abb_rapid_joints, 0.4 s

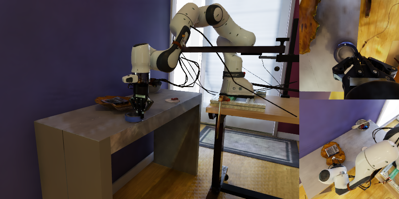R joints 62 54 0 -83 -1 137 -22, 328 631 28, 0 0 -100, -100 6 0, 11. Camera -186 1512 336, 46 -86 -22, -88 -47 1
MoveAbsJ [62.2,54.0,0.4,-83.4,-1.5,137.5,-22.3], vmax, fine, tool0;
g_MoveTo 11.4;

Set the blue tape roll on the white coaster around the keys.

MoveAbsJ [62.1,46.3,-0.1,-89.2,-0.8,135.7,-20.0], vmax, fine, tool0;
g_MoveTo 0.0;
